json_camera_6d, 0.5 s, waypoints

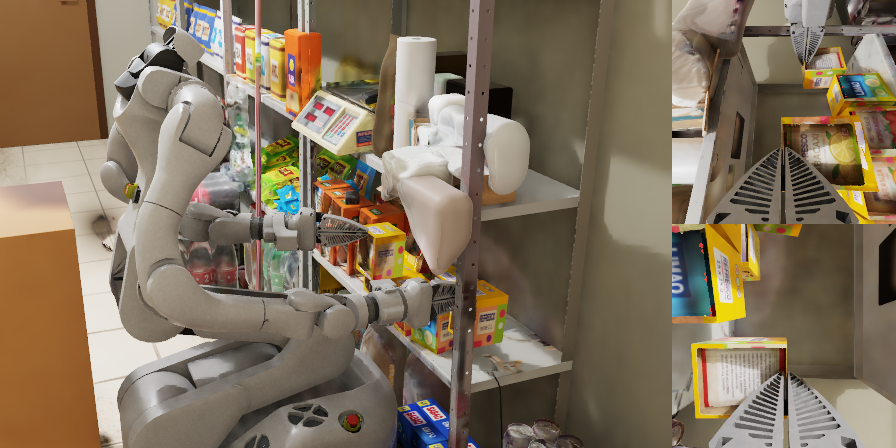R 287 150 1716, 89 -9 44, 6 -95 -32, 2. L 64 19 1897, 100 3 -8, 0 94 34, 1. Camera 915, 0 -94 -34
{"right": {"position": [0.287, 0.150, 1.716], "rotation": [-0.446, -0.312, 0.839, 0.059, -0.946, -0.320], "gripper": 0.002}, "left": {"position": [0.064, 0.019, 1.897], "rotation": [-0.087, 0.342, -0.936, 0.002, 0.939, 0.343], "gripper": 0.001}}

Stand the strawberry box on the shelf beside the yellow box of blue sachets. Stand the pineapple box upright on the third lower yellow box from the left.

{"right": {"position": [0.289, 0.194, 1.734], "rotation": [-0.398, -0.320, 0.860, 0.056, -0.944, -0.326], "gripper": 0.000}, "left": {"position": [0.114, 0.032, 1.878], "rotation": [-0.113, 0.346, -0.931, 0.005, 0.937, 0.348], "gripper": 0.000}}
